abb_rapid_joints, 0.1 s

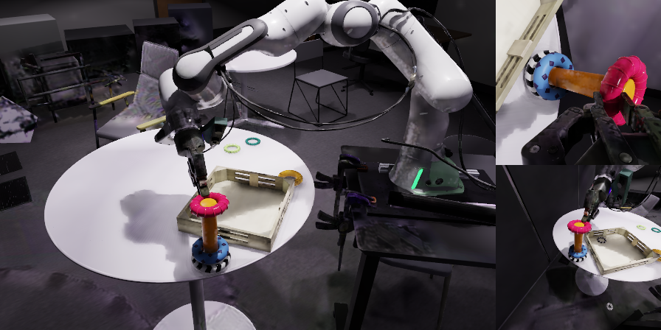R joints 1 48 18 -77 36 105 -28, 611 333 190, -38 66 -65, -30 58 76, 27. Camera 405 1069 741, 11 -84 -53, -99 -13 0
MoveAbsJ [0.6,48.3,18.2,-77.4,35.8,105.0,-28.4], vmax, fine, tool0;
g_MoveTo 26.7;

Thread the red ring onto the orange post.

MoveAbsJ [2.0,52.4,17.6,-76.3,34.5,109.2,-31.0], vmax, fine, tool0;
g_MoveTo 6.5;
